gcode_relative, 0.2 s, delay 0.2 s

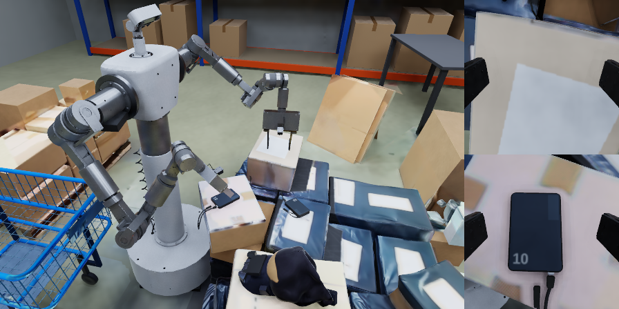R 380 -111 338, 33 46 -83, 82 -57 1, 94. L 536 220 375, 5 -20 -98, -98 -21 0, 94. Camera 744 -1008 1167, -28 78 -56, 94 34 0

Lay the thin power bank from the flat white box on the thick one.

T1 G91 G1 X1.1 Y-1.2 Z0.6
